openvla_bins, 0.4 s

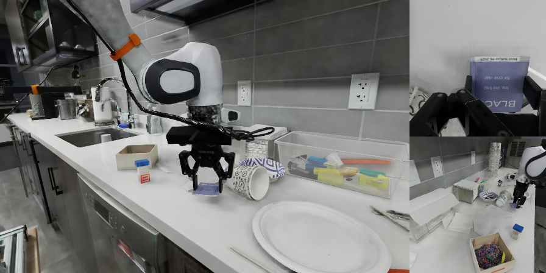R 9 134 536, 4 97 23, -97 -2 26, 64. Camera 294, -4 -97 -23

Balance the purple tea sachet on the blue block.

100 95 139 128 128 128 160
